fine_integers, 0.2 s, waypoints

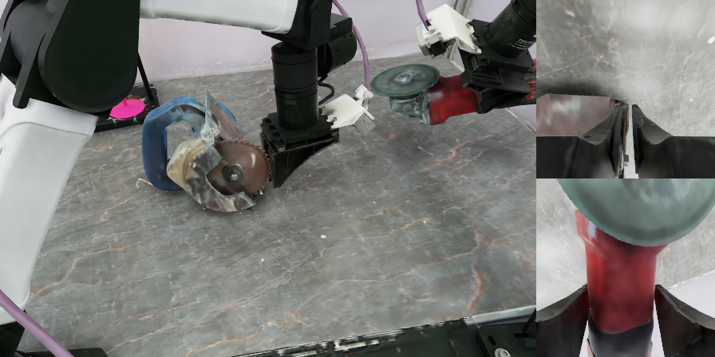R 349 -319 144, 36 24 -90, 93 -5 35, 62. L 275 -6 58, -8 -6 -100, -97 -23 9, 12. Camera -144 24 441, 73 -2 -68, -6 -100 -4
34884,-31926,14434,21209,21061,6677,6183,27543,-592,5784,23870,-18887,-294,1240

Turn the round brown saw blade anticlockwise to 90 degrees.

34898,-31926,14430,21165,21067,6627,2093,27564,-577,5887,23841,-18944,-314,0
